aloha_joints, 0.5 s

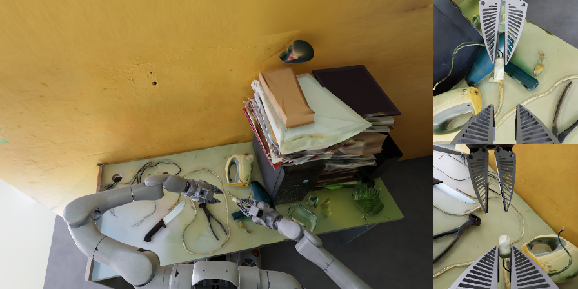R joints -130 -69 41 -151 33 -27 20, 397 -105 161, 57 61 -55, 82 -40 41, 17. L joints -39 70 119 -137 -32 19 -34, 422 3 165, 16 -62 -77, -86 30 -42, 33. Camera -102 -7 1374, 57 2 -82, 4 -100 0
[-0.674, 1.230, 2.083, -2.383, -0.567, 0.340, -0.597, 0.28, -2.269, -1.203, 0.724, -2.635, 0.570, -0.471, 0.345, 0.14]

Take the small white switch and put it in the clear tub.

[-0.796, 1.243, 2.016, -2.500, -0.992, 0.831, -0.489, 0.35, -2.299, -0.874, 1.047, -2.751, 0.873, -0.874, 0.373, 0.00]
